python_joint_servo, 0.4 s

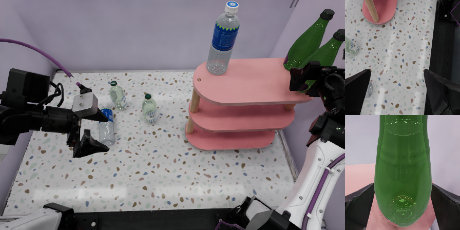R joints -41 62 69 -5 -37 0, 332 -448 419, 100 -6 1, -6 -100 1, 84. L joints -17 67 88 -73 50 44, 188 126 341, 14 -85 -51, -98 -17 1, 86. Camera -84 -36 838, 55 -3 -84, -4 -100 2
right.servo_j([-0.713, 1.084, 1.198, -0.094, -0.645, 0.006])
right.gripper.move(0.084)
left.servo_j([-0.304, 1.178, 1.538, -1.271, 0.874, 0.767])
left.gripper.move(0.086)

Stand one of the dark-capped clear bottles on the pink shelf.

right.servo_j([-0.720, 1.084, 1.198, -0.132, -0.658, 0.004])
right.gripper.move(0.086)
